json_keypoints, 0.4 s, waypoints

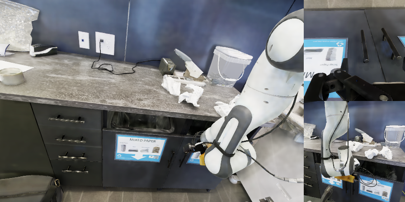R 538 -82 -210, 31 -3 -95, 12 99 0, 88. Camera 121 341 391, 81 -25 -53, -18 -97 18
{"arm": {"points": [500.0, -78.0, -95.7, 531.4, -135.6, -209.8, 543.9, -28.4, -209.3]}}

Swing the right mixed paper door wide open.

{"arm": {"points": [510.5, -81.3, -102.5, 546.5, -139.8, -214.7, 557.0, -32.4, -215.5]}}
